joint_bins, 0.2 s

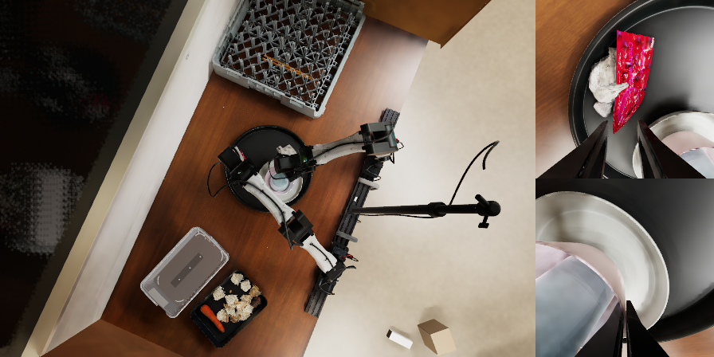R joints 34 105 65 -39 -5 69, 292 -34 55, 10 19 -98, -56 -80 -21, 3. L joints -24 141 132 -72 2 11, 471 39 92, 12 -9 -99, -58 -82 1, 29. Camera 317 151 1511, 4 -9 -100, -92 -39 0

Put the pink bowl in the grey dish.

128 128 128 128 128 128 0 128 128 127 128 128 128 81
